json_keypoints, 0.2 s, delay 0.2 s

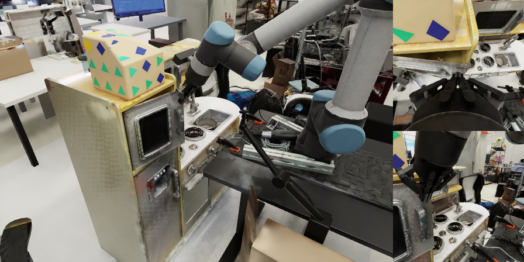R 435 281 462, 52 -2 -86, -4 -100 0, 1. Camera -86 940 869, 48 -69 -54, -82 -57 0
{"arm": {"points": [372.7, 283.9, 564.5, 435.0, 291.8, 461.7, 434.1, 270.5, 461.7]}}

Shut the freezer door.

{"arm": {"points": [396.4, 276.6, 560.2, 462.5, 285.3, 460.0, 462.2, 264.9, 460.0]}}
